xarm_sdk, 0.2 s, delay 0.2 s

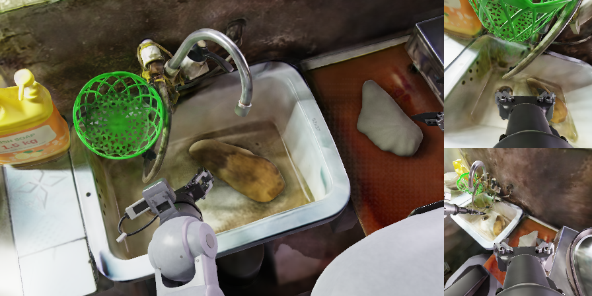R 356 -239 315, 52 36 -77, 57 -82 0, 90. L 420 204 108, 67 -12 -74, 13 -95 27, 90. Camera 30 236 1101, 40 -12 -91, -30 -96 0
right.set_servo_cartesian([356.5, -238.9, 315.4, 180.0, -39.2, 35.0])
right.set_gripper_position(850)
left.set_servo_cartesian([420.3, 204.4, 108.2, 159.7, -38.3, 20.8])
left.set_gripper_position(850)

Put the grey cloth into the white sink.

right.set_servo_cartesian([376.0, -249.3, 261.7, 180.2, -29.3, 32.3])
left.set_servo_cartesian([445.1, 159.5, 84.8, 163.3, -34.6, 27.7])
